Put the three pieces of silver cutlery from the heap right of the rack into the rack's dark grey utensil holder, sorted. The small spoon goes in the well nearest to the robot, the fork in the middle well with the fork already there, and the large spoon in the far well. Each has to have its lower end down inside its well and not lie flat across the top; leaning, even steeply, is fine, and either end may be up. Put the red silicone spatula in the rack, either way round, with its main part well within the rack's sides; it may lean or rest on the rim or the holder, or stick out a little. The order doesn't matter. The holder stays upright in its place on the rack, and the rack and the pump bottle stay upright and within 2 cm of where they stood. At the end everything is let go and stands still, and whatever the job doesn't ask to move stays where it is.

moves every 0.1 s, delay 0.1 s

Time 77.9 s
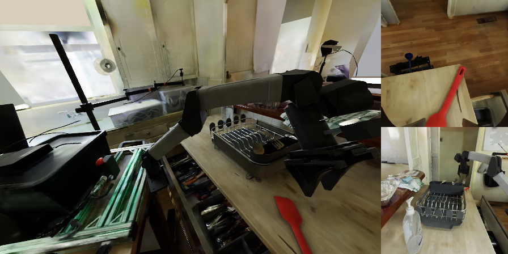C526 R567576295510575435403493478056

R495533498506505505500
R495531498505504506500
R496531500505502507500
R496529501504501507500
R496525501504501506500
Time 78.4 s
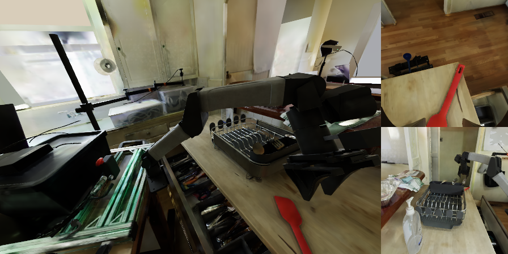C526 R567579294508576436402495482056

R496523500503501505500
R496523500503501506500
R496522500503500506500
R497518500503500505500
R498508500
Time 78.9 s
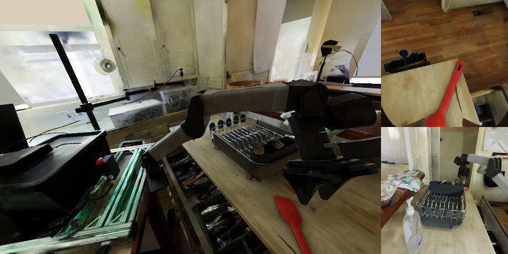C526 R566584294504578438402491483056

R499498500
R502492500
R502492500
R502493500
R501497500
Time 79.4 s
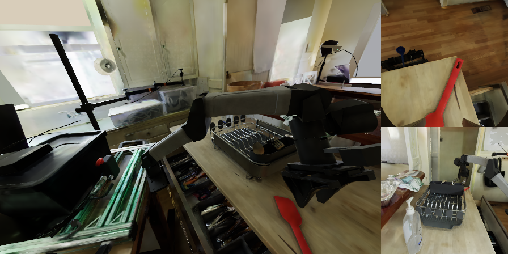C526 R566586294502579439402490483056

R500498500
R500498500
R500498500
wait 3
R501498500
R501497500
R501497500
R501497500
R501497500
R500497500
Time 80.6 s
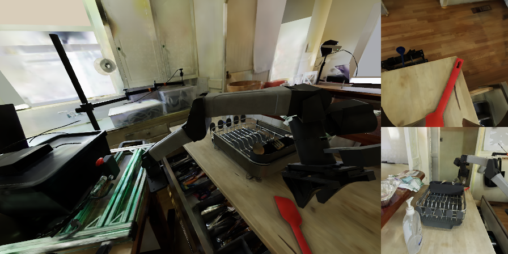C526 R566586294502579439402490483056

R499511496502508497500
R497524492505515495500
R497536490506519495500
R498541490507519495500
R500544492507517496500
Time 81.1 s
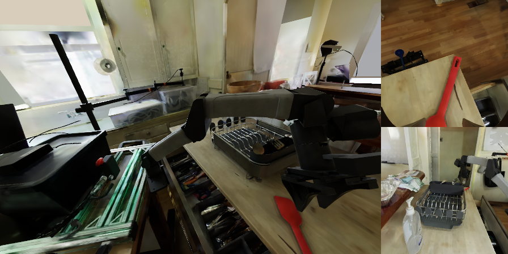C526 R565588292500580440400495494056

R500547497507513499500
R501547500506510501500
R501543501505508502500
R501538500504506502500
R500535499504505502500
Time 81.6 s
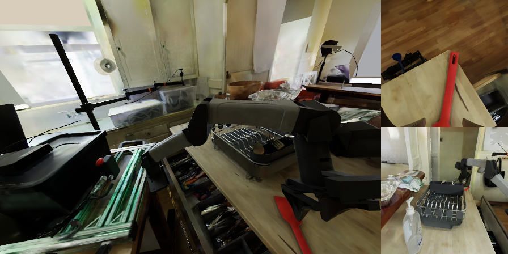C526 R565596291496583444400500507056

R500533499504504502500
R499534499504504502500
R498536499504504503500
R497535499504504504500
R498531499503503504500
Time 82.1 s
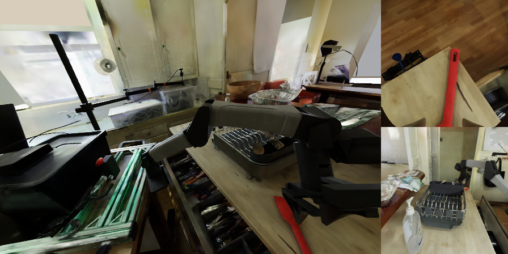C526 R566599291496584446401502510056

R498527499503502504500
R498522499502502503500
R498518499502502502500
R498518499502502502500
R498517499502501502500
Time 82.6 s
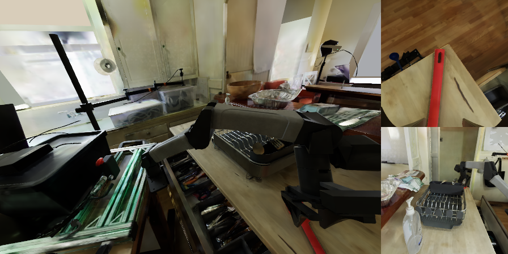C526 R566603290494584446401501512056

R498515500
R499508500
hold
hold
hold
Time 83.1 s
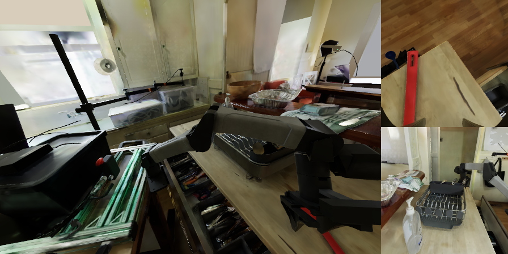C526 R566607290492585448401499513056

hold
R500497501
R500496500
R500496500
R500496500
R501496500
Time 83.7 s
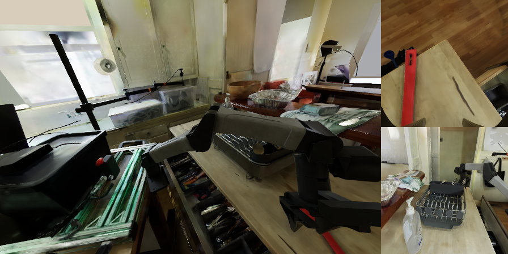C526 R565608290492585448401498513056

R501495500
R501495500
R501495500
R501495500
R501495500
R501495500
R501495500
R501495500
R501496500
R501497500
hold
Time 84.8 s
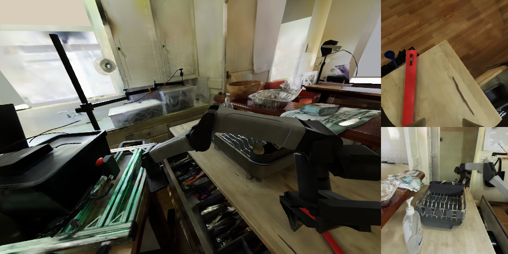C526 R565607290492585448401499513055

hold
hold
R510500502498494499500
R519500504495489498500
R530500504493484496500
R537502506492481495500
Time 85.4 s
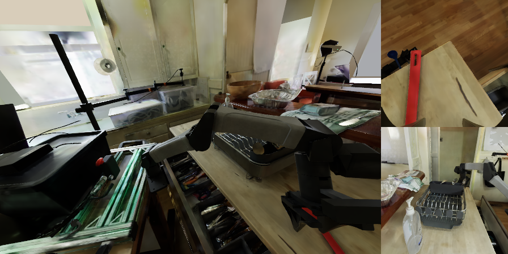C526 R568607290496584447400501508055

R537506506492481496500
R534509504492484497500
R522511500494489499500
R515518498496493501500
R512525497497496502500
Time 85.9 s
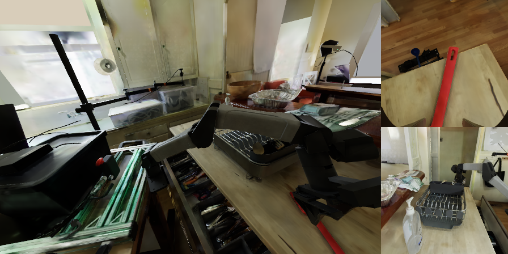C526 R580605294513580442401508490055

R508527498498497503500
R503534498499498505500
R498537500499499506500
R497537500499499506500
R497537500499499505500
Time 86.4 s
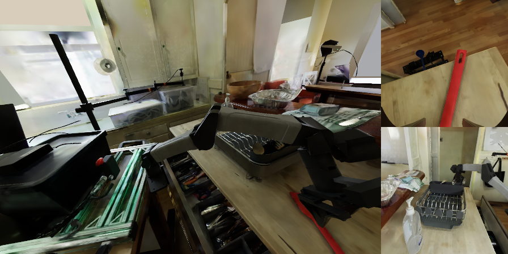C526 R583605293517579441401511486055

R496538500499499506500
R496535500499500506500
R498530500499500505500
R497531500499500505500
R497530500499500505500
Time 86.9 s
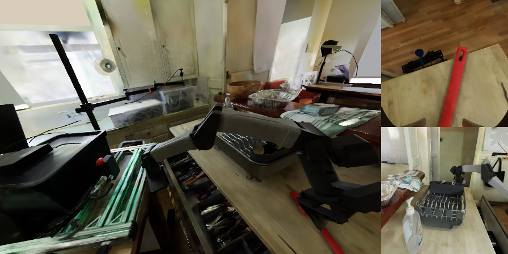C526 R583609293516579441401510486055

R496529500499500505500
R495530501500500506500
R494530501500500506500
R494530501500500506500
R494527501500500506500
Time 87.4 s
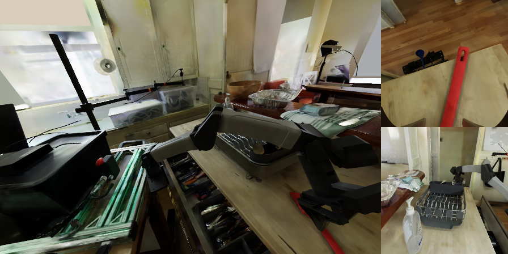C526 R584610293517578440401510486055

R495520501500500505500
R497509501
R498504500
R498504500
R498504500
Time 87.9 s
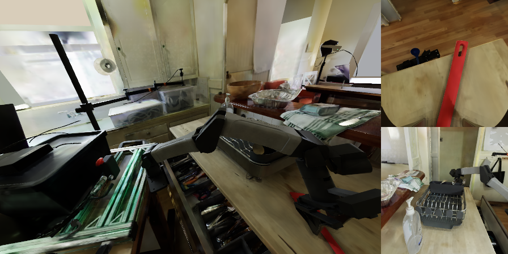C526 R583615293513578439401506486055

R498504501
R499504501
R499503501
R499503501
R499503501
R499503502
R499503502
R499503502
R499503501501500500460
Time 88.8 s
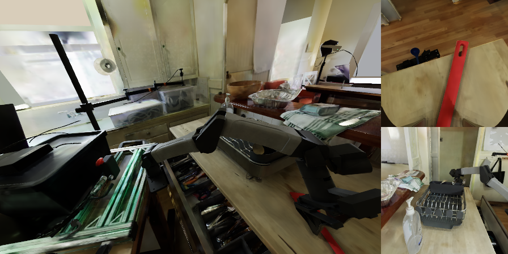C526 R583615293513578439401506486055

R499503501501500500460
R503502501501500498460
R498502502501500500473
R498502502501500501474
R498502501501499501474
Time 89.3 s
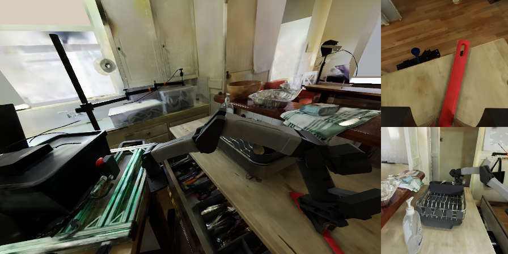C526 R583616293514578439401506485027

R498502502
R498502501
R498502502
R498502502
R498502502
R498502502
R498502502
R498502502
R497493501
R496484500
R492465497503497500490
R488447494504495499490
R486424491504491498490
R488425491501492497490
